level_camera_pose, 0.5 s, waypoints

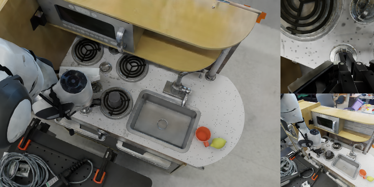R -213 1054 331, -10 99 12, 100 10 -1, 10. Camera 1081, 0 94 34, 100 0 0
R447763333490599512600510499010

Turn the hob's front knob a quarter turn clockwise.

R447763333490599512599510499044
